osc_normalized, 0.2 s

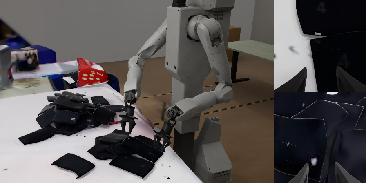R 538 235 91, 31 49 -82, 77 -63 -9, 39. L 416 434 61, 53 25 -81, 49 -87 6, 44. Base. Camera 1032 1757 935, -33 -88 -34, -94 35 0

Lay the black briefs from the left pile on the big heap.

[0.014, 0.017, -0.009, -0.008, -0.008, 0.014, 0.13, -0.015, 0.010, -0.009, -0.001, 0.016, -0.003, 0.03, 0.000, 0.000, 0.000]
